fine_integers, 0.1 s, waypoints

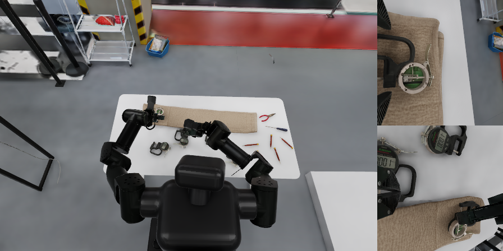R 522 71 65, 31 59 -74, 95 -17 27, 0. L 646 276 45, 58 2 -82, -8 -99 -9, 95. Camera -153 37 1304, 50 0 -86, 2 -100 1
52172,7145,6476,-20004,-18521,-9948,0,64635,27593,4491,-29357,1595,-9302,9450

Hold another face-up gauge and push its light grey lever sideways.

52121,7113,6500,-20016,-18467,-9949,0,62424,26009,7035,-29292,3703,-9844,9390
